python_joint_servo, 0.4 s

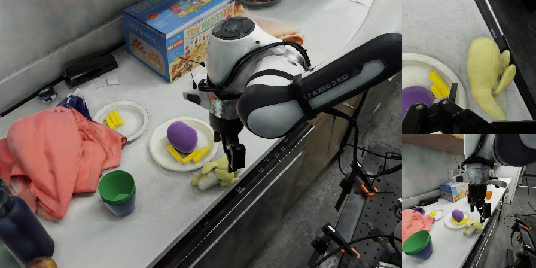R joints -17 -1 32 -135 2 134 -36, 482 128 89, 0 0 -100, -76 65 0, 88. Camera 247 611 802, 34 -55 -77, -86 -52 -1
arm.servo_j([-0.301, -0.026, 0.558, -2.352, 0.030, 2.339, -0.630])
arm.gripper.move(0.088)

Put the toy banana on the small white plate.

arm.servo_j([-0.304, 0.027, 0.561, -2.367, -0.009, 2.399, -0.604])
